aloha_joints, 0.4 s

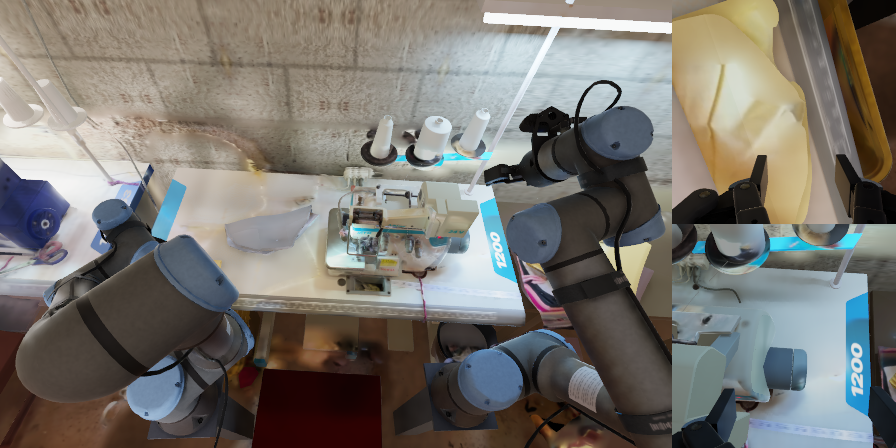R joints -72 -54 -112 -77 81 15, 372 -409 427, 48 0 -88, 1 -100 1, 87. L joints -47 -80 -141 -49 90 153, 325 472 69, 0 0 -100, -93 36 0, 49. Camera -145 7 1018, 56 -4 -82, -3 -100 3
[-0.828, -1.396, -2.467, -0.851, 1.569, 2.666, 0.55, -1.253, -0.934, -1.956, -1.345, 1.421, 0.257, 1.00]

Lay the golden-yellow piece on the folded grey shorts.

[-0.825, -1.419, -2.479, -0.819, 1.569, 2.668, 0.54, -1.253, -0.934, -1.956, -1.345, 1.421, 0.257, 1.00]
